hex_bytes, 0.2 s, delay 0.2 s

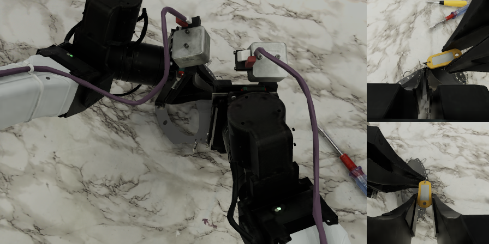R 66 632 292, -10 43 90, 99 10 7, 20. L 50 662 329, 96 29 -5, -4 -3 -100, 3. Camera 755, 0 92 38, 100 0 0

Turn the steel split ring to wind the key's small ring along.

807813805800800800FFF8068048038017C180AFFF
